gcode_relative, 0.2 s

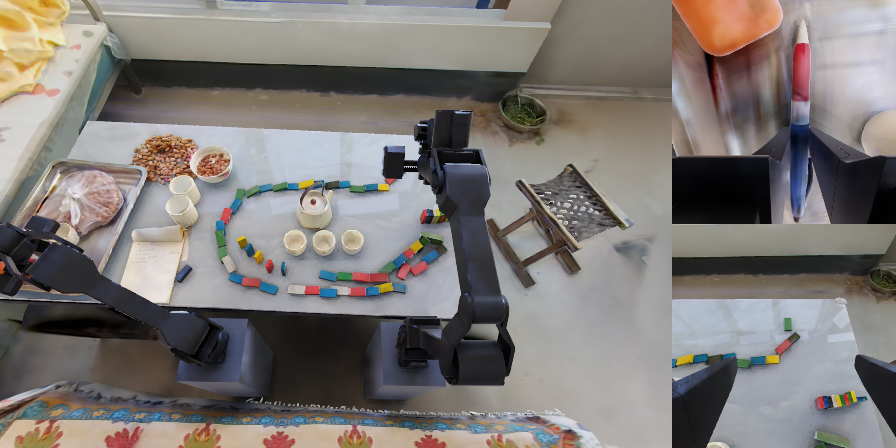R 349 -227 272, 76 0 -65, 0 -100 0, 86. L 187 676 25, 9 6 -99, 97 -22 7, 11. Camera -149 -39 845, 50 -1 -87, 2 -100 2

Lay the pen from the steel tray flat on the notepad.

T1 G91 G1 X0.0 Y0.0 Z0.0 A0.0 B0.0 C0.0 S86.0
T2 G91 G1 X-0.4 Y0.5 Z10.9 A0.0 B0.0 C0.0 S0.0
